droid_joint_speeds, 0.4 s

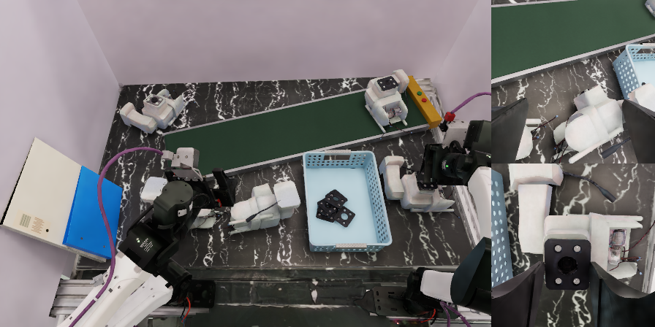R joints -17 74 57 -40 -14 -12, 298 -359 136, 58 7 -81, 2 -100 -7, 44. L joints -34 30 37 -25 -17 -24, 223 195 231, 92 -27 -28, -18 -93 31, 92. Camera -182 65 968, 52 7 -85, 5 -100 -5

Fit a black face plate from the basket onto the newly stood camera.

[0.00, 0.02, 0.02, 0.00, 0.00, 0.00, 0.38, 0.00, 0.00, 0.00, 0.00, 0.00, 0.00, 0.00]
